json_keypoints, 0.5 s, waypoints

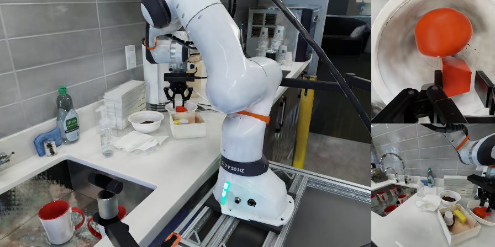R 484 -439 51, 0 0 -100, 86 50 0, 40. Camera -239 672 526, 48 -78 -39, -85 -52 0
{"arm": {"points": [484.3, -438.5, 171.3, 458.2, -453.8, 51.4, 510.1, -423.5, 51.3]}}

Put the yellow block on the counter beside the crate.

{"arm": {"points": [482.2, -431.2, 223.5, 456.7, -446.3, 103.5, 507.2, -415.3, 103.5]}}
